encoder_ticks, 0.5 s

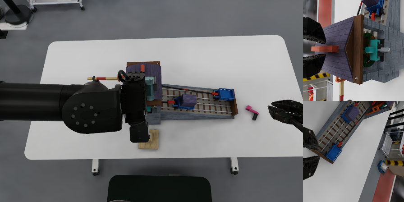R joints -23 -117 56 -125 -81 -3 14, 395 -368 223, 60 43 -67, 58 -82 0, 14. L joints -97 39 -101 -127 -45 5 -82, 476 51 262, 64 1 -77, -3 100 -1, 23. Camera 146 -4 860, 39 4 -92, 2 -100 -4
1785,717,2684,630,1121,2015,2212,14,943,2493,898,601,1540,2109,1110,23

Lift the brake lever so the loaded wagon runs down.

1785,717,2684,630,1121,2015,2212,16,925,2506,922,550,1568,2124,1067,23
